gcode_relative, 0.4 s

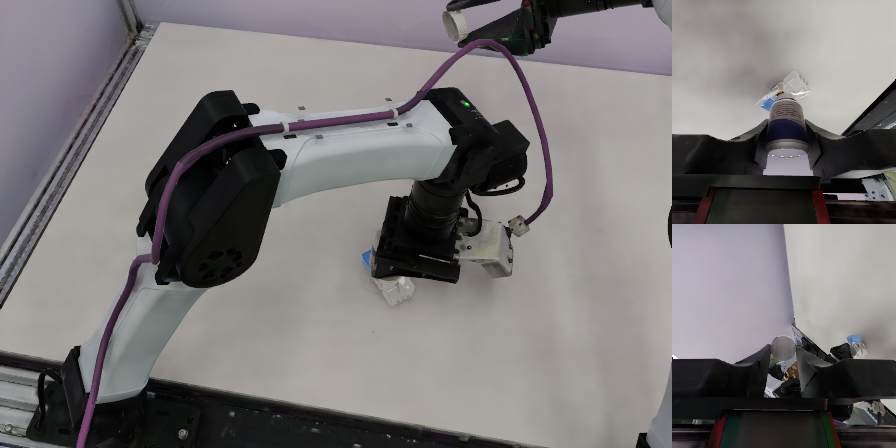R 448 -44 301, 20 88 -43, -17 -40 -90, 39. L 256 7 69, -2 6 -100, -100 6 3, 50. Camera -112 8 699, 54 10 -84, 17 -99 -1

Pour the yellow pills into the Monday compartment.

T1 G91 G1 X0.0 Y0.0 Z0.0 A0.0 B0.0 C0.0 S0.0
T2 G91 G1 X1.3 Y0.0 Z-0.1 A-0.4 B0.9 C-31.8 S7.0
